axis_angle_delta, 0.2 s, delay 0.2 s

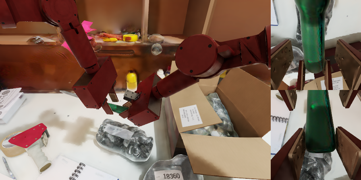R 498 29 245, 30 63 -71, 95 -23 20, 31. L 504 74 263, 15 -24 -96, 95 -23 20, 45. Base. Camera 171 -2 535, 84 0 -54, 0 -100 1

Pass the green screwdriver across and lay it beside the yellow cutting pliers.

right position: -0.1 -3.5 0.7; rotation: -0.28 0.33 -0.90 1.2; gripper: 0.0
left position: -0.6 5.0 2.2; rotation: -0.09 0.19 0.98 20.1; gripper: 6.2
base: 0.0 0.0 0.0
